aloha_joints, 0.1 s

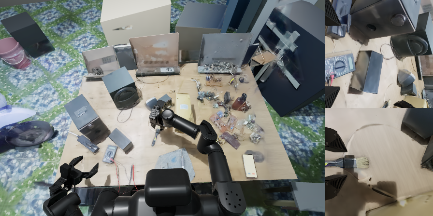R joints -71 -8 81 -61 -153 13 -81, 503 28 71, 3 0 -100, -37 -93 -1, 45. L joints 34 10 61 -134 5 37 -75, 272 444 156, 75 -33 -58, -41 -91 -1, 108. Camera 43 11 1182, 49 -2 -87, -4 -100 0
[0.598, 0.171, 1.059, -2.340, 0.088, 0.641, -1.316, 1.00, -1.247, -0.138, 1.420, -1.073, -2.666, 0.219, -1.411, 0.42]

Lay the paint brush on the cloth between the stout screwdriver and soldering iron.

[0.598, 0.171, 1.059, -2.340, 0.088, 0.641, -1.316, 1.00, -1.237, -0.130, 1.432, -1.055, -2.657, 0.220, -1.391, 0.43]
